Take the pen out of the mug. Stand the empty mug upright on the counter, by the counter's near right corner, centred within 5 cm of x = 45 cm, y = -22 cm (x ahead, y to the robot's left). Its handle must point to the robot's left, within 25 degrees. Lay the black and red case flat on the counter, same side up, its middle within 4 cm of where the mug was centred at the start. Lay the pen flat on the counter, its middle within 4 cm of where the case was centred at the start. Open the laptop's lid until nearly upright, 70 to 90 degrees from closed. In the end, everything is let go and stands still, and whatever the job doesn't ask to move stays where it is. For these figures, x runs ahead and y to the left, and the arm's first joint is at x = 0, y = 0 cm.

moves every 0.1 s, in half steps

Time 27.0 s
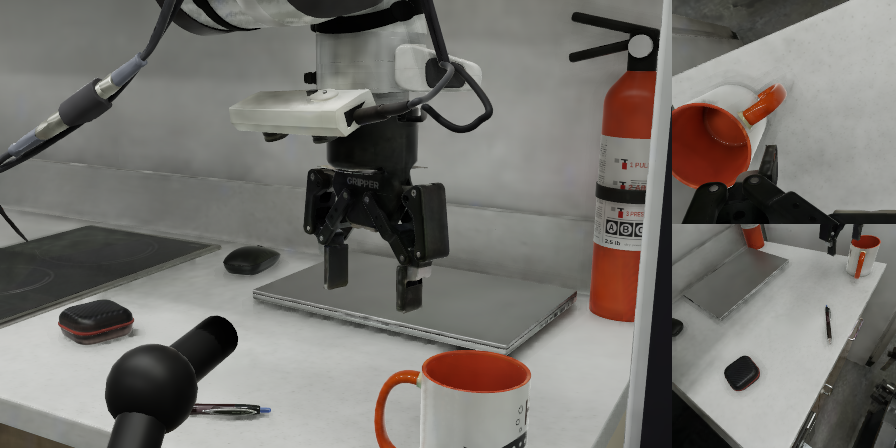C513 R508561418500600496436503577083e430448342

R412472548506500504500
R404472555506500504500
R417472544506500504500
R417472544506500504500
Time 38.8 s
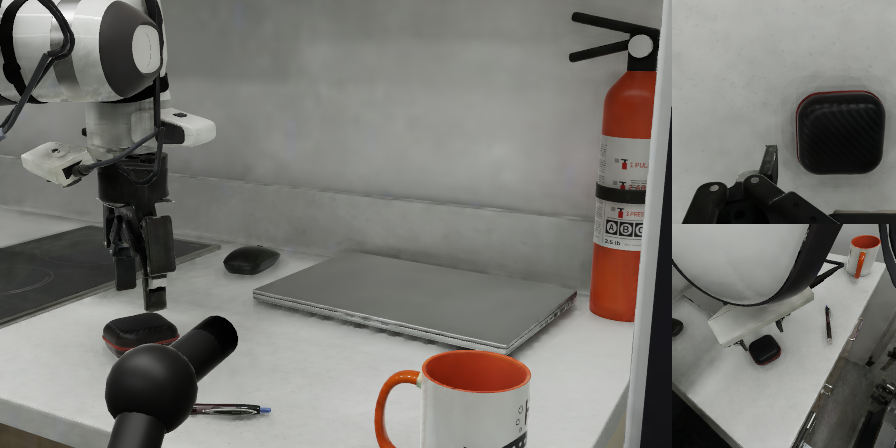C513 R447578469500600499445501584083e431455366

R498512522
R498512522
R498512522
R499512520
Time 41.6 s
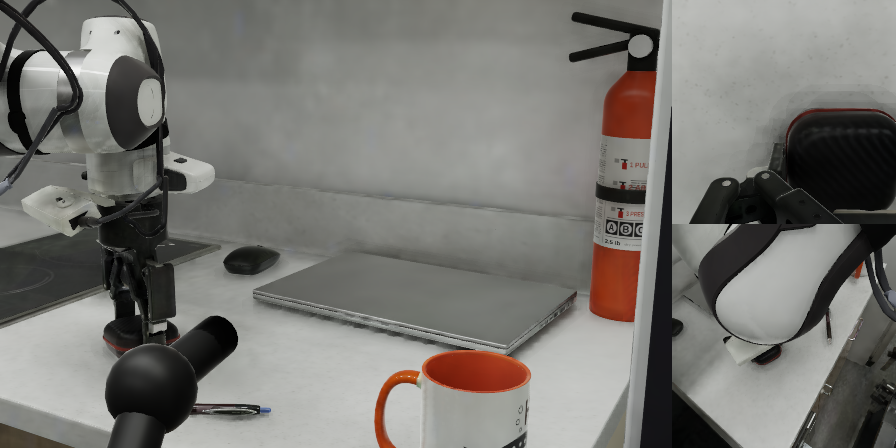C513 R446590470499600500442500581074e434458372

R504510502500504500460
R504510502500504500460
R504510500
R502510500
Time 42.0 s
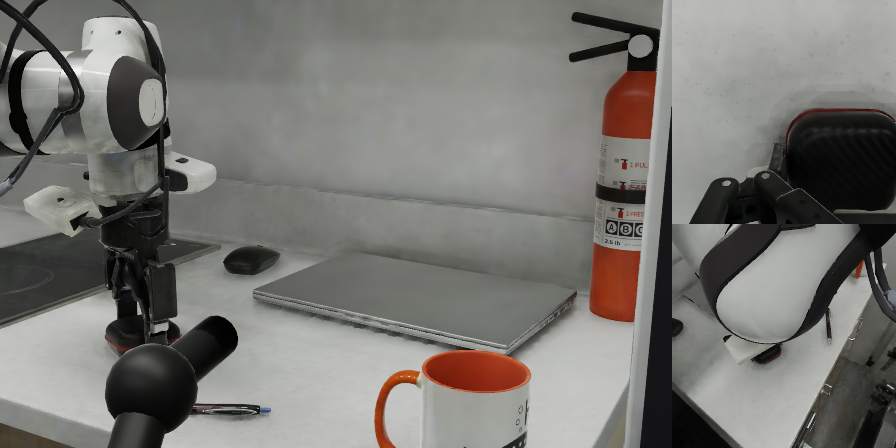C513 R447590470499600500442500582074e434458372

R500510500
R500510500
R502480496
R505450492500502500490
R524444472498512500490
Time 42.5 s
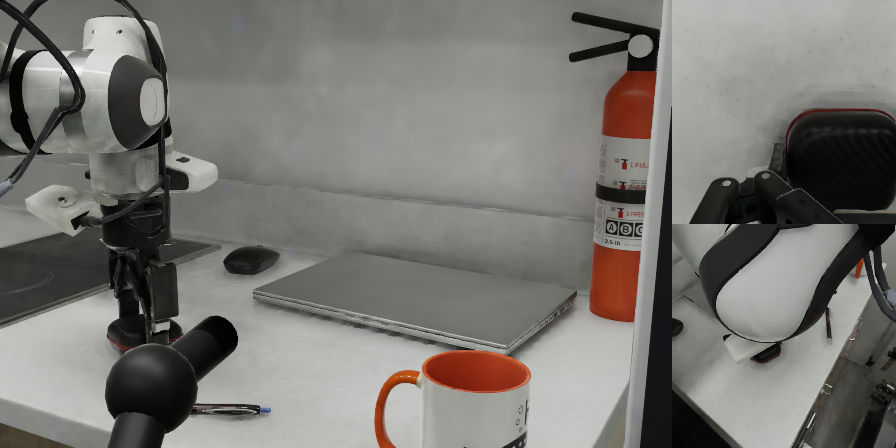C513 R448590470500600501443499582074e434458371

R540440449498520500490
R549440429498526502490
R552452413498528502490
R551462407498530502490
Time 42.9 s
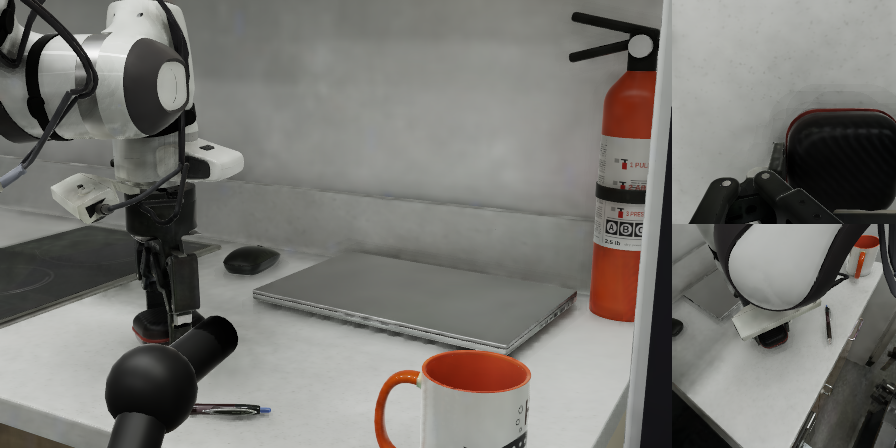C513 R457586464501600500453500588074e434456367

R542470413500528502490
R529474426500524504490
R514488447502516504490
R503498464504512502490
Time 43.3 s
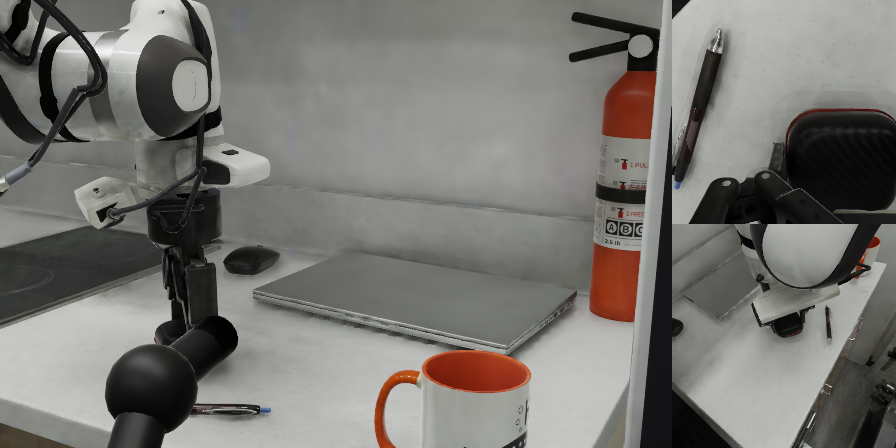C513 R463586455501600499463502593074e433454363

R496506476504508502490
R493506479504506502490
R493500485
R495498492
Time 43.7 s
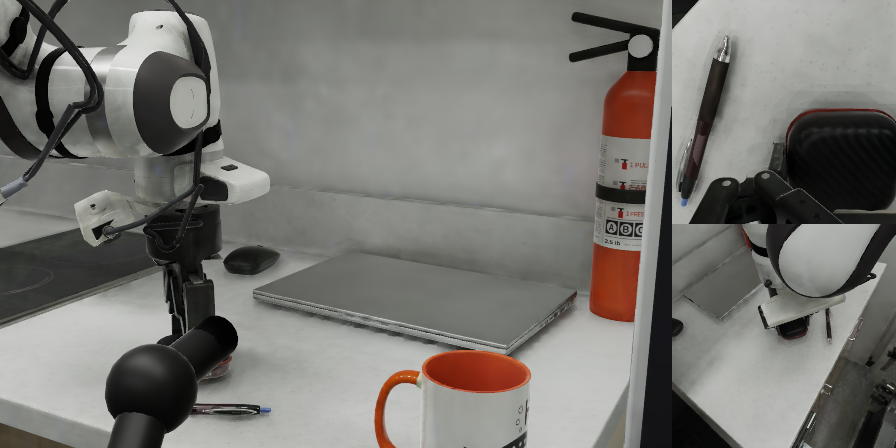C513 R463589453501600499465501594074e433454362

R494500494
R496498496
R496502498
R496504498
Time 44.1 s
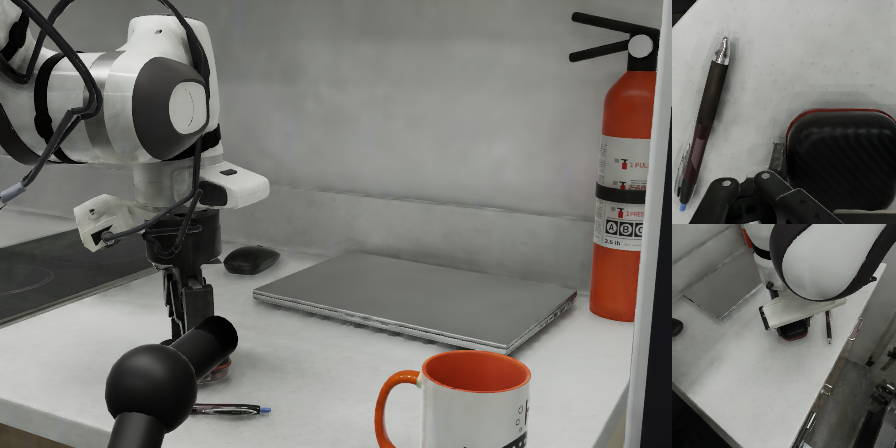C513 R463590453501600500465500594074e434454363

R496506496
R496506496
R494506496
R494506496
R494506494
R494506494
R494506494
R494506494
R494506494
R494506494
R494506494
R494506494
R494506494
R494506494
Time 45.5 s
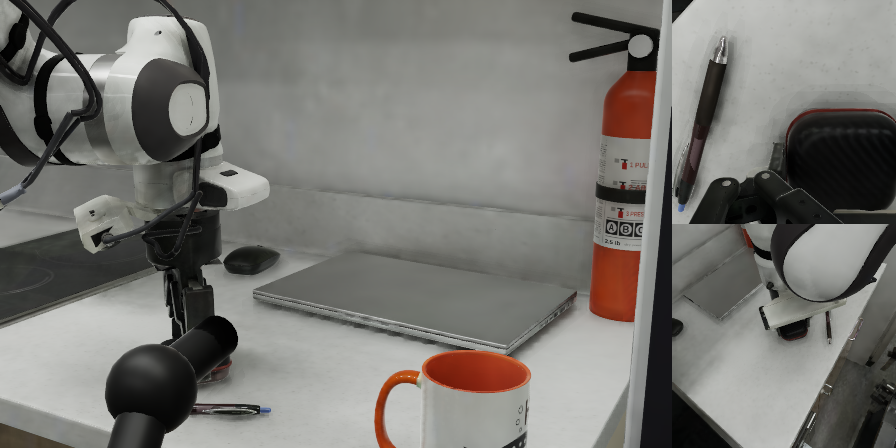C513 R463590453501600500465500594074e434454363

R494500494500502502514
R494496494500502502510
R494496494500502502510
R494496496500502502505
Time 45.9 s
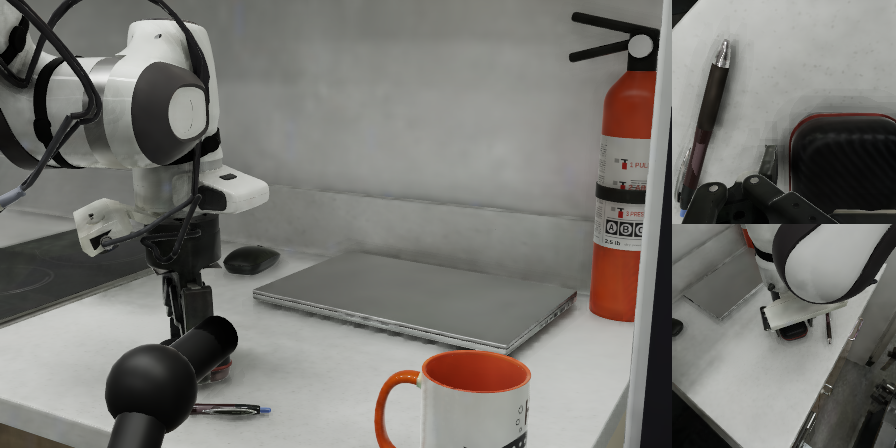C513 R463591452501600500466501594084e434454363

R496466500
R498440502
R507410486502508502500
R514388469500514502500
